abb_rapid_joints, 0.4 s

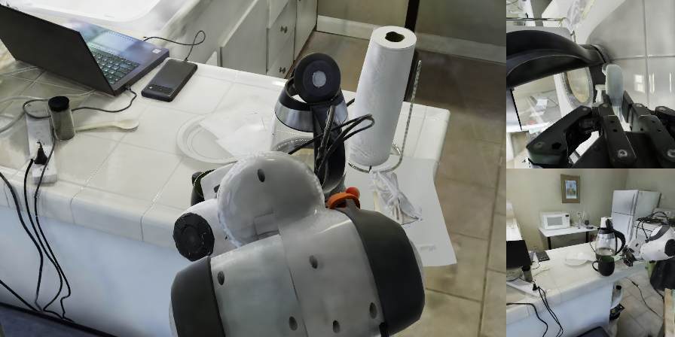R joints -20 -32 23 -165 -96 157 42, 445 -40 92, 68 -51 -53, -38 38 -84, 18. Camera -490 173 967, 76 -13 -64, -17 -99 0
MoveAbsJ [-19.5,-32.2,23.1,-164.6,-96.1,157.0,42.4], vmax, fine, tool0;
g_MoveTo 18.3;

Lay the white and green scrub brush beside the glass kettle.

MoveAbsJ [-18.8,-26.0,23.4,-163.6,-124.0,154.8,61.0], vmax, fine, tool0;
g_MoveTo 0.0;
